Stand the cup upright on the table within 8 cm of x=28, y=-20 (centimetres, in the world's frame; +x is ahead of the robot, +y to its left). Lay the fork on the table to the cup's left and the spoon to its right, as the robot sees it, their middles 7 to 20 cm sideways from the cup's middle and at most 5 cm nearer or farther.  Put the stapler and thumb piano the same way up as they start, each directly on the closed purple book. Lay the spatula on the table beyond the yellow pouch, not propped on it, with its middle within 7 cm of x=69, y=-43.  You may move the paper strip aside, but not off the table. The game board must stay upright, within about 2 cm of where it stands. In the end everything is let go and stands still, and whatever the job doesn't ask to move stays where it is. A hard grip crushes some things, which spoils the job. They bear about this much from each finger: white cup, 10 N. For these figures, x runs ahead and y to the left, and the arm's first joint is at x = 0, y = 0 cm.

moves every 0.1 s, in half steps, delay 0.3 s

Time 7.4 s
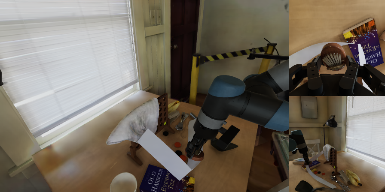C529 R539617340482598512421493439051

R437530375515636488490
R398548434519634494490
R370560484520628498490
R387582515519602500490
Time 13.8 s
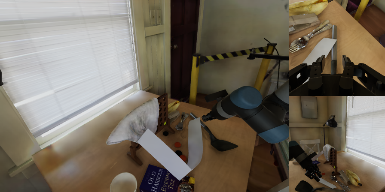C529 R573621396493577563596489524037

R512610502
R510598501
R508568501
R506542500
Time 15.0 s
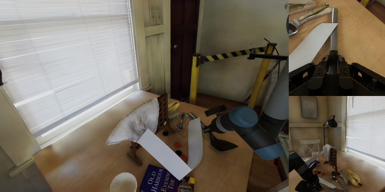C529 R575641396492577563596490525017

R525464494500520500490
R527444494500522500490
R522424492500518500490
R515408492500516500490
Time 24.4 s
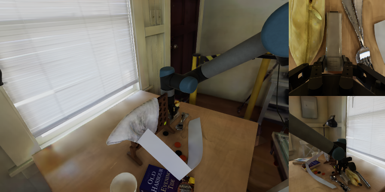C529 R526636424502600503575500434033

R517432487
R515404486
R511414491
R508434494
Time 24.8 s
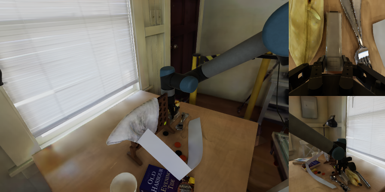C529 R527635423503600502575500434033

R504456499
R501472503
R499480504
R499484504
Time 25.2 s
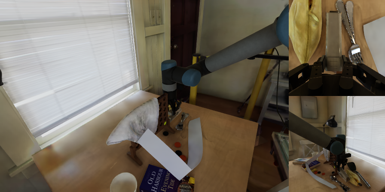C529 R528627422503600502575499434033

R499486504
R499490504
R499494502
hold
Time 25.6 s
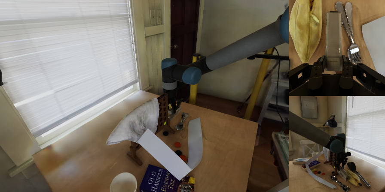C529 R528625422503600502575500434033

hold
hold
R500504500
R500504500
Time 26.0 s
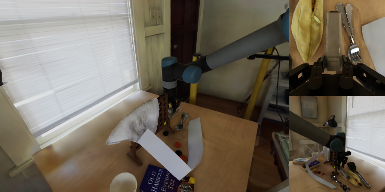C529 R528623422502600503575500434033

R500504500
R500504500
R500504500
R500504500
R501504498
R501504498
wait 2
R522484497505490497490
R542464493511480493490
R579424484523460489490
R608388475534442486490
R612360443546424490490
R607342414555410493490
R568348373560404503490
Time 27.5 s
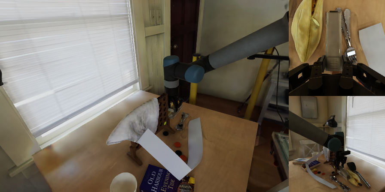C529 R533620422504600507580501440033

R531358339561400512490
R489378315557404519490
R458394298552406526490
R438406289549410529490
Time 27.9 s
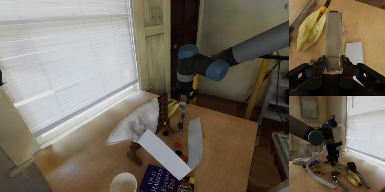C529 R545603413500596528596508472033

R427414285547412531490
R418426280541412529490
R414436279538410525490
R410468278528408511490
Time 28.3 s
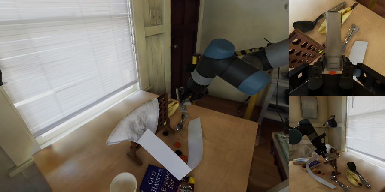C529 R541591390477586545597519514033

R408496279518408498490
R408544292503410473490
R410584305491414453490
R413626327481422432490
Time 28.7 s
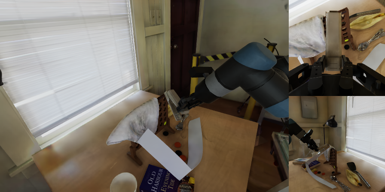C529 R530584364452576544583523551033

R417654345474428415490
R424670362470436408490
R429678373469440403490
R447672402474454421490
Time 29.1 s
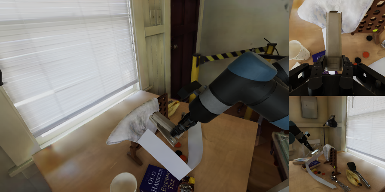C529 R519593341453585525563512577033

R461664428482466441490
R477634454489478465490
R487608475494488479490
R492572485497494491490
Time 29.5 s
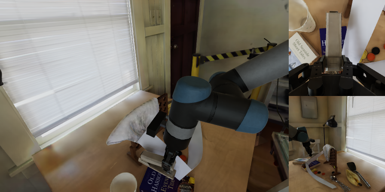C529 R511614326485599506545502589033

R496542492
R496520494498498499515
R497508497500498500515
R499504497500498500515
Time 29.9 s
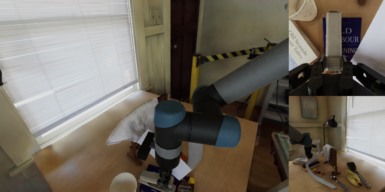C529 R509628323497600502539500592033

R499502496500498500515
R501502496500500500515
hold
hold
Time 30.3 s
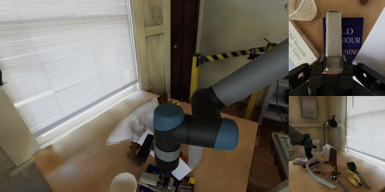C529 R508630322497600501538500592039

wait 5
R499470502
R497440501
R511402510500506500500
R523370520502512501500
R559358551504532499500
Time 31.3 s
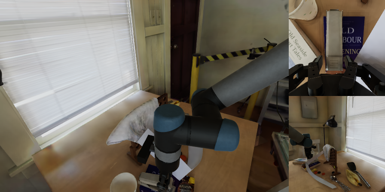C529 R509629322497600501538500592048

R594356578507550498500
R622362607509566499500
R644372625511578498500
R656394644511584499492
